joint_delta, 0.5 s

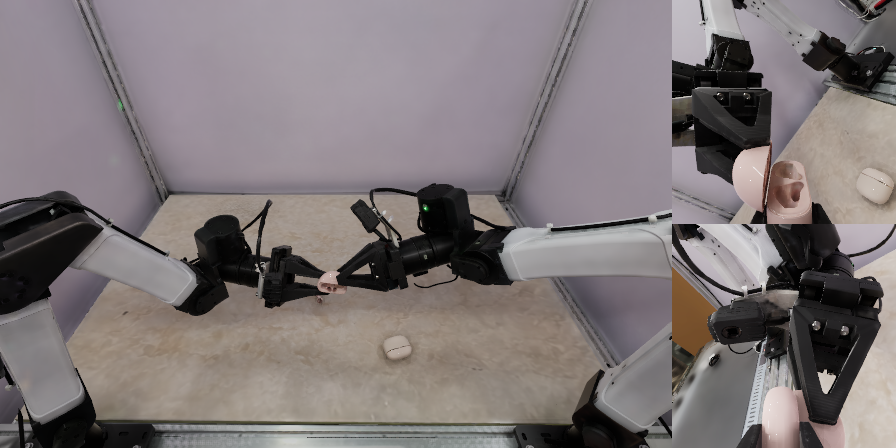R joints 46 88 49 18 -54 17, 186 -19 229, -19 96 -21, 84 5 -54, 19. L joints -43 103 40 62 60 53, 195 17 199, -22 -97 -1, -60 14 -79, 20. Camera -179 -11 642, 77 1 -64, 1 -100 -1

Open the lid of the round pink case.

R494505519490480512497 L500483507475490521493
